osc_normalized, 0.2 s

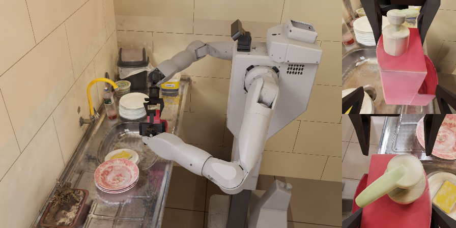R 539 71 244, -8 69 -72, 99 13 1, 67. L 526 158 239, 12 -93 -35, -99 -14 2, 89. Base. Head 0 44. Camera 230 1597 1315, 11 -82 -56, -99 -14 0

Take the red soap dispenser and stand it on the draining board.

[0.000, 0.000, 0.000, 0.000, 0.000, 0.000, 0.42, -0.001, -0.111, -0.054, 0.014, 0.021, -0.011, -1.00, 0.000, 0.000, 0.000, 0.000, 0.000]
